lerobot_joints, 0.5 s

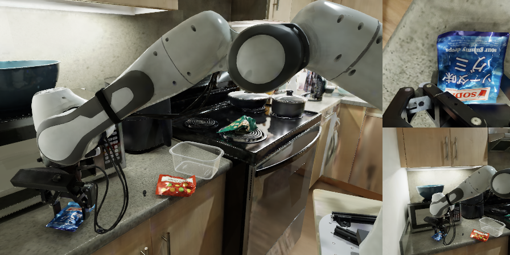R joints 6 62 5 -62 -5 126 88, 761 136 21, 1 2 -100, 96 26 1, 78. Camera 254 519 475, 36 -87 -34, -93 -38 0
{"j1.pos": 6.5, "j2.pos": 62.0, "j3.pos": 5.5, "j4.pos": -62.4, "j5.pos": -5.3, "j6.pos": 125.5, "j7.pos": 87.9, "grip.pos": 88}

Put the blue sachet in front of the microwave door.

{"j1.pos": 7.1, "j2.pos": 64.6, "j3.pos": 4.9, "j4.pos": -59.1, "j5.pos": -5.9, "j6.pos": 124.0, "j7.pos": 88.0, "grip.pos": 49}
